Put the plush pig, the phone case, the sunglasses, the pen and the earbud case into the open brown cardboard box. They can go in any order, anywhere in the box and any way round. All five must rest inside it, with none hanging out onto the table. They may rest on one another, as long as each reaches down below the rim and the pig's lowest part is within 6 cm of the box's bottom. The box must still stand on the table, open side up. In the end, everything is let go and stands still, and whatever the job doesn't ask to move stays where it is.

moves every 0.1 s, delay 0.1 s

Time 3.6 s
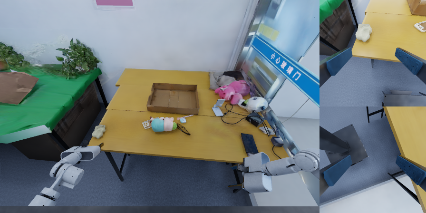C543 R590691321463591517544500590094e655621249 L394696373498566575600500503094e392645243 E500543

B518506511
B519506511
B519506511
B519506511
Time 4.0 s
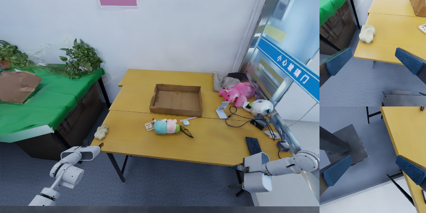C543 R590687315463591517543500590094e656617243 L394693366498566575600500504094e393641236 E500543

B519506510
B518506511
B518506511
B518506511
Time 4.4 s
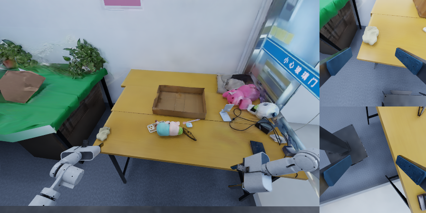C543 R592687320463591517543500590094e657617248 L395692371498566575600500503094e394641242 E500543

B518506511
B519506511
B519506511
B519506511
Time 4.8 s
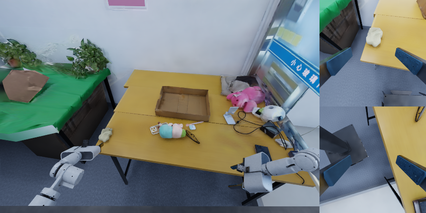C543 R589688321463591518544500590094e654618248 L393693374498566575600500502094e391642245 E500543

B519506511
B518506511
B518506511
B518506511
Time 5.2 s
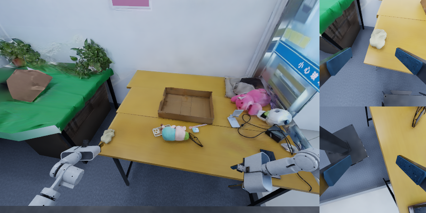C544 R588688316463591517543500590094e654618244 L392693367498566575600500503094e391642238 E500543

B519505511
B519505511
B519505511
B519506511
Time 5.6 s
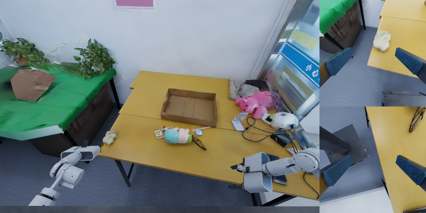C544 R589690320463591517543500590094e654620248 L392696371498566575600500503094e391644242 E500543

B518506511
B518506510
B518506511
B519506511
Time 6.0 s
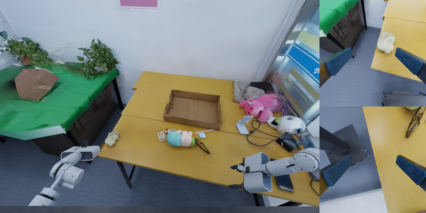C543 R590683319463591517544500590094e655613247 L394688370498566575600500503094e392637241 E500543

B519506511
B519506511
B519506511
B518506511
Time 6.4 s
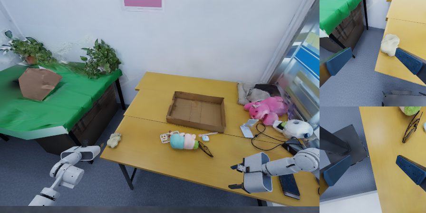C543 R591688319463591517542500591094e657619248 L394694369497566575600500504094e394642240 E500543

B518506511
B518506511
B519505511
B519505511
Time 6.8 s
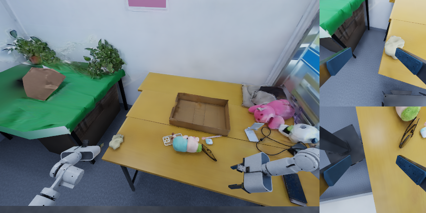C543 R591689319463591517543500590094e657619247 L395694369497566575600500504094e394643239 E500543

B519505511
B519506511
B518506511
B518506511
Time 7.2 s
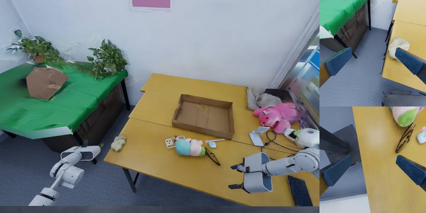C544 R590688317463591517543500590094e656618245 L394694369498566575600500503094e393642239 E500543

B518506511
B519506511
B519506511
B519506511
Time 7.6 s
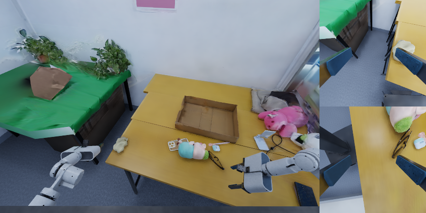C543 R590684314464591518545500590094e654614241 L394690368499566575600500502094e391638238 E500543

B519505510
B518505511
B518505511
B518506511
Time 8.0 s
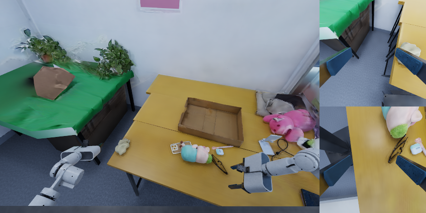C543 R589688320463591517543500590094e655618248 L392694370497566575600500504094e392642240 E500543

B519506511
B519506511
B519506511
B519506511
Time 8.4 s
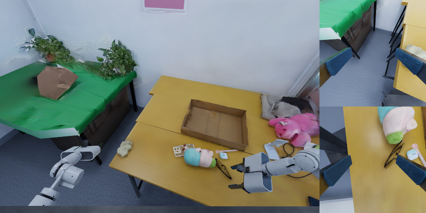C543 R589688319463591517543500590094e654618247 L393693370498566575600500504094e391641240 E500543

B519505511
B518505511
B518505511
B518506511
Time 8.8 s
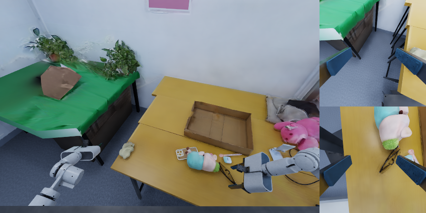C543 R592684319464591518545500589094e656614245 L397690375500566575600500501094e393638245 E500543

B519506511
B519506511
B519506511
B519505510
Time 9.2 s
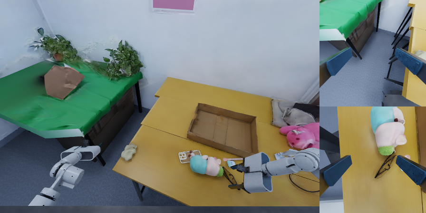C543 R588687319463591518544500590094e653617246 L393692372499566575600500502094e390641243 E500543

B518505510
B518505511
B518506511
B519506511
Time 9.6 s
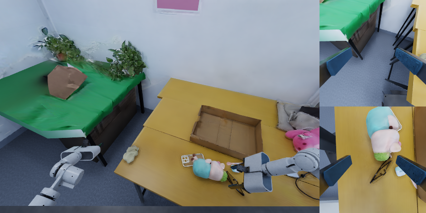C543 R585689320463591518544500590094e649619247 L389694372498566575600500503094e386643243 E500543

B519506511
B519505511
B519505511
B519505511
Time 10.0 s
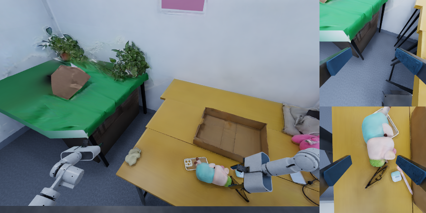C544 R593688318463591517543500590094e659618246 L397694368498566575600500504094e396642239 E500543

B519506511
B518506511
B518506511
B518505511
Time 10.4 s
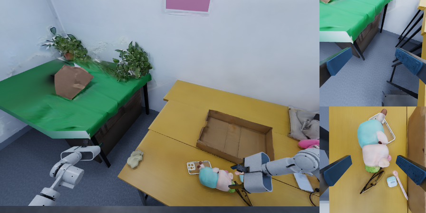C543 R591687318463591517543500590094e657617246 L395693368497566575600500504094e394641239 E500543

B519505511
B519505511
B514504508
B509503505
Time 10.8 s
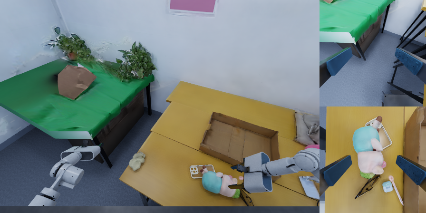C544 R592690316463591518544500590094e657620242 L396695368498566575600500503094e394644238 E500543

hold
hold
hold
hold
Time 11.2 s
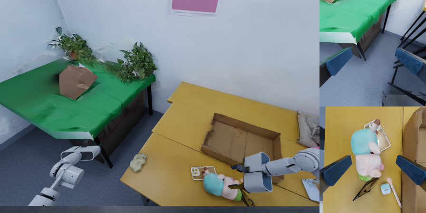C543 R590688317463591517543500590094e655619245 L394694368498566575600500503094e393642239 E500543

hold
R497507497499497500500
R494513494499495500500
R490522492500493501500
R488531490500491501500
R493526494499495500500
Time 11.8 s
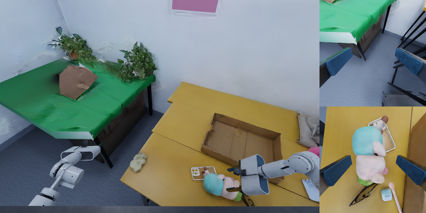C543 R587697314461591513533500594094e653621245 L394694368498566575600500503094e393642239 E500543

R498519499
R499514500
R499511499
R500511500e501499500
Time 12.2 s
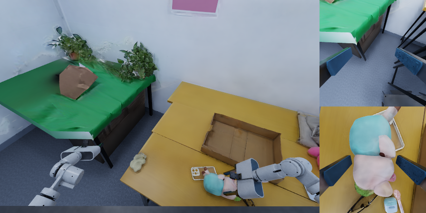C543 R586704314461591512532501595094e649624244 L394694368498566575600500503094e393642239 E500543

R500511500e501499500
R500510501
R500510500
R500505500
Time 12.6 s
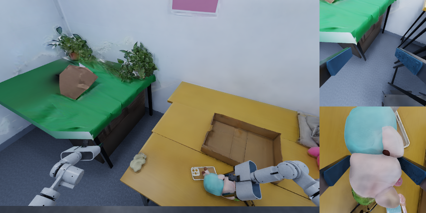C543 R586708314461591512532501595094e649624244 L394694368498566575600500503094e393642239 E500543

hold
hold
hold
R500500500500500500460
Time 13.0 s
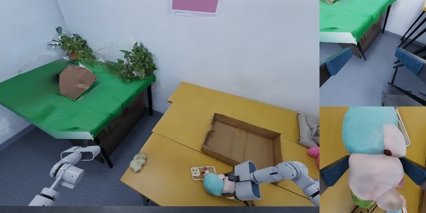C543 R586709314461591512532501595094e648624244 L394694368498566575600500503094e393642239 E500543

R500500500500500500460
R500500500500500500460
R500500500500500500460
R500500500500500500460
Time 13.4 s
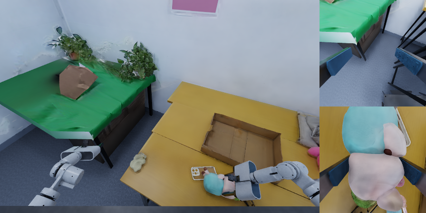C543 R586709314461591512532501595084e649624244 L394694368498566575600500503094e393642239 E500543

R500500500500500500460
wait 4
R500492500
R500484501
R502470507501507500490
R504459512501513500490
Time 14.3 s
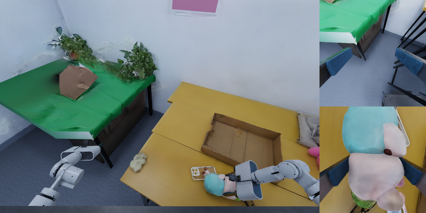C543 R586702315462591514537502593084e650623245 L394694368498566575600500503094e393642239 E500543

R509458525500519500490
R513459538500525500490
R515469548501528499490
R517479552501530499490e486505526
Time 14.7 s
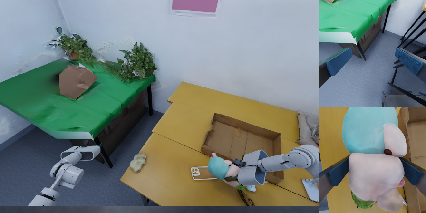C543 R591685329469592526568501574084e650621251 L394694368498566575600500503094e393642239 E500543

R516488552501531500490e480508527
R516493552501530500490
R515496552500531500490
R515498551500531500490
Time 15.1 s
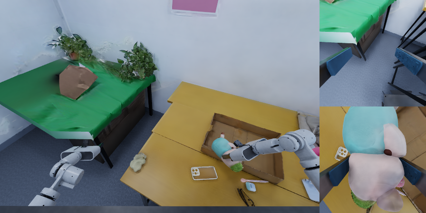C543 R599682352486592537594501533084e639625263 L394694368498566575600499503094e393642239 E500543

R515499553501531500490
R516499555501531500490
R513504549500527500490
R511508545500523500490
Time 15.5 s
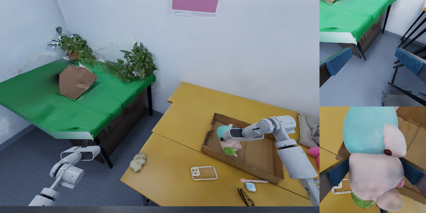C543 R606683374505592540599500488084e622626278 L394694368498566575600499503094e393642239 E500543

R508528531500521500490
R504545519501520500490
R501545507500511500490
R498539501500503500490
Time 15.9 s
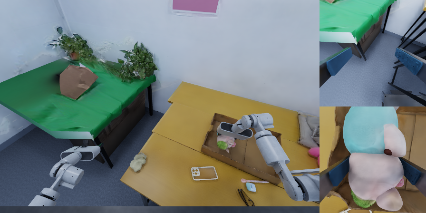C543 R608700383515592536592500461084e609624286 L394694368498566575600500503094e393642239 E500543

R500526500
R499516500
R500508500
hold
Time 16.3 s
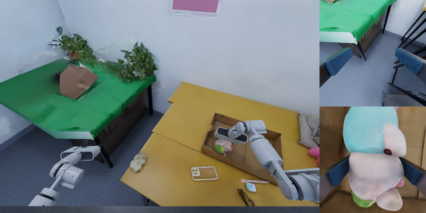C543 R608707383516592537592500461084e607624287 L394694368498566575600500503094e393642239 E500543

hold
hold
R500499500500500500514
R500499500500501500511
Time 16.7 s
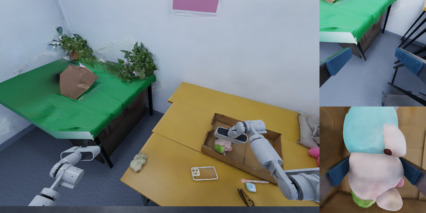C543 R608707383516592537592500460087e606624287 L394694368498566575600500503094e393642239 E500543

R500500500500500500508
R500500500
R499491499
R499483499
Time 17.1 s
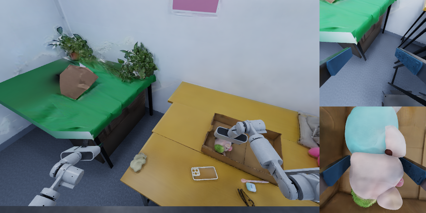C543 R608706383516592537592500460096e607624286 L394694368498566575600500503094e393642239 E500543

R496472494500503500500
R492461489500505500500
R482470475499514500500
R474481464499523500500
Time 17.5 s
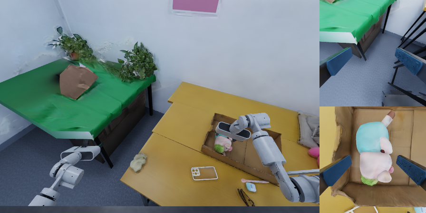C543 R605691378520592535586501448096e603626284 L394694368498566575600500503094e393642239 E500543

R469497460499527500500
R469508459500530500500
R468511459500530500500
R469510461499531500500
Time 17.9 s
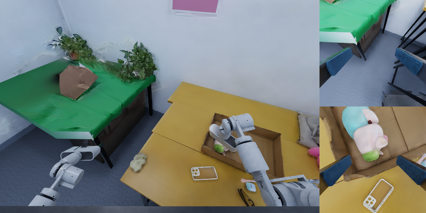C543 R592692361533592523554501416095e587628280 L394694368498566575600500503094e393642239 E500543

R468512459499530500500
R466513456499530500500
R468516459499522500500
R471517464500514500500
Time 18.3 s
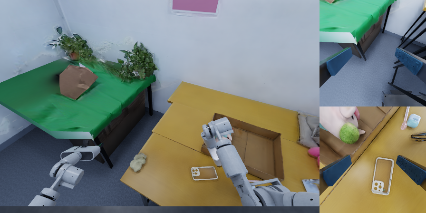C543 R578698343539592506514500401095e572627276 L394694368498566575600500503094e393642239 E500543

R481516476500507500500
R489514487e506503497
R496508494e509503501
hold
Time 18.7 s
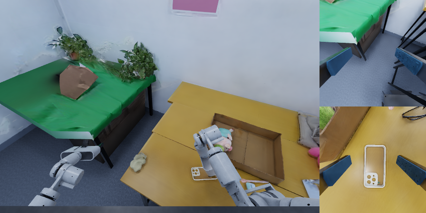C543 R572704335540592503508499400095e568627272 L394694368498566575600500503094e393642239 E500543

hold
hold
R500510500
R500519499500501500500
R501528499
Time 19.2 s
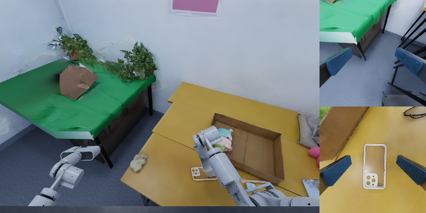C543 R572708335540592503508500400095e569627273 L394694368498566575600500503094e393642239 E500543

R501534499500501500500e507497511
R501525499e508497511
R501515499
R500507501
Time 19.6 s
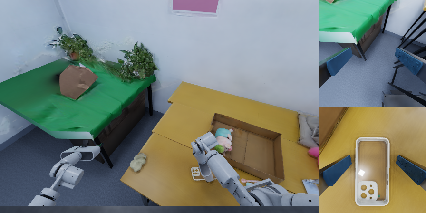C543 R573719334540592502506499400095e571627275 L394694368498566575600499503094e393642239 E500543

hold
hold
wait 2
R500500500500501500494
R500500500500501500494
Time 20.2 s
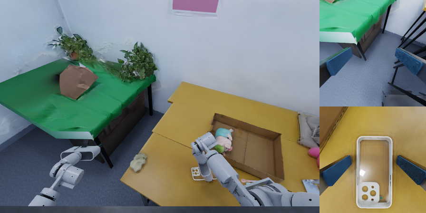C543 R573719335540592502506499400093e571626276 L394694368498566575600499503094e393642239 E500543

R500500500500500500489
R500500500500500500489
R500500500500500500489
R500500500500500500489
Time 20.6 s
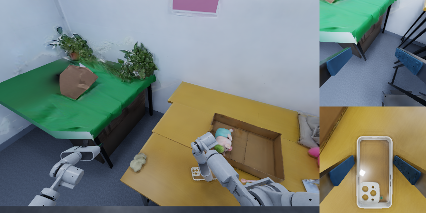C543 R573719335540592502506499400079e571626276 L394694368498566575600499503094e393642239 E500543

R500500500500500500489
R500500500500500500489
R500500500500500500494
R500500500500500500494
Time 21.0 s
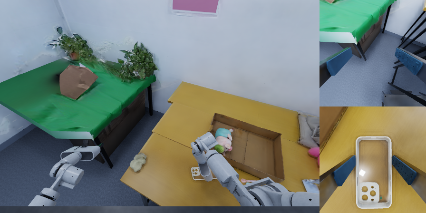C543 R573719335540592502506499400075e571626276 L394694368498566575600499503094e393642239 E500543

R500500500500500500494
R500500500500500500504
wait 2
R500491500
R501482500
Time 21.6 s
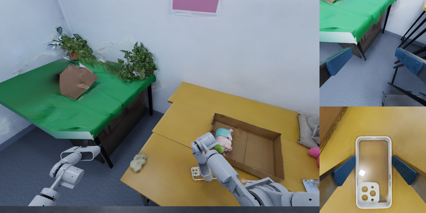C543 R573718335540592502506499400075e572627275 L394694368498566575600500503094e393642239 E500543

R508467501499498500500
R514454503500496500500
R530455507500494500500e532510498
R544459511500492500500e542509504
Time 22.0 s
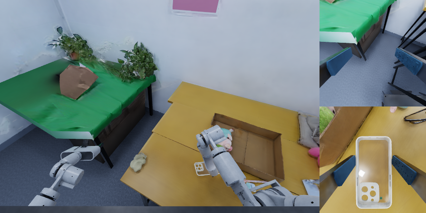C543 R579701336539592504513498401075e579629274 L394694368498566575600500503094e393642239 E500543

R555472513500491500500
R560484514500490500500
R563493515500489500500
R565499516500489499500
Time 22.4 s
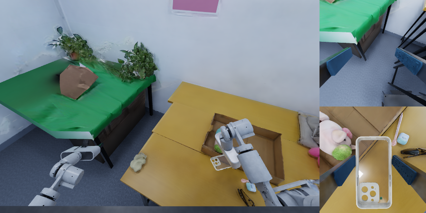C543 R605692343538592510529499404075e599632274 L394694368498566575600500503094e393642239 E500543

R565501516501490499500
R565502515501490500500
R564503515500490500500
R564503515500491500500e535492497
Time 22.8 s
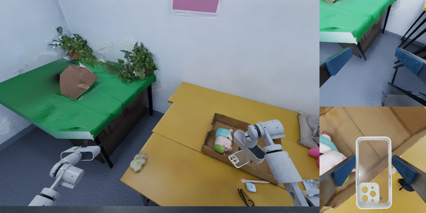C543 R632692351536592517544500410075e619630273 L394694368498566575600500503094e393642239 E500543

R563506515500494500500e528491499
R564508514500496500500
R550525512
R538541510
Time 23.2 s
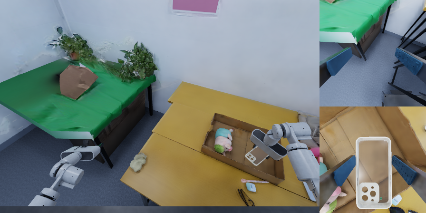C543 R658698358534592521551500414075e629627273 L394694368498566575600500503094e393642239 E500543

R518543505
R505540502
R500528500
R499515500
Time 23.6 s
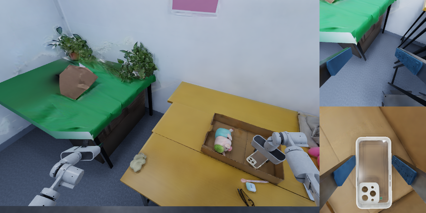C543 R663716357534592519550499413075e628626276 L394694368498566575600500503094e393642239 E500543

R500507501
hold
hold
hold
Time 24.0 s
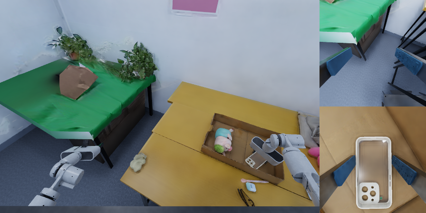C543 R663717358534592520550500414075e627626277 L394694368498566575600500503094e393642239 E500543

hold
R500500500500500500520
R500499500500500500520
R500499500500500500512
hold
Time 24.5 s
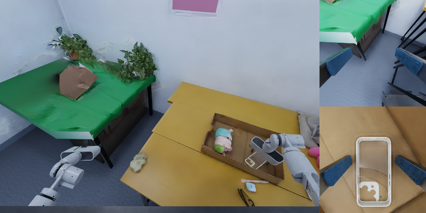C543 R663717358534592520550500414094e627626276 L394694368498566575600500503094e393642239 E500543

R499491499
R499482498
R495470490499493501500
R490460483498486503500
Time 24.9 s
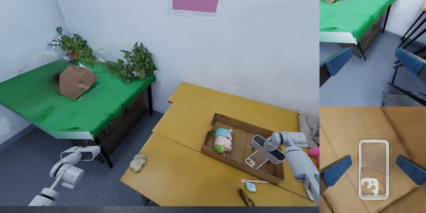C543 R661709357532592521555500416094e632626271 L394694368498566575600500504094e393642239 E500543

R482465466496479504500
R475472454496473504500
R472485448494470504500
R472494447493469504500
